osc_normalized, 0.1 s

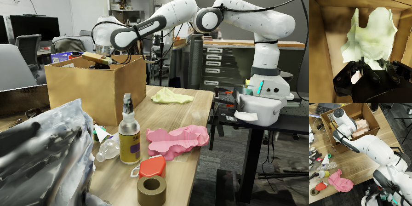R 808 253 143, 18 0 -98, 98 4 18, 39. Camera 204 1222 456, 28 -89 -35, -95 -30 0

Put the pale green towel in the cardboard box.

[0.000, 0.000, 0.000, 0.000, 0.000, 0.000, 1.00]
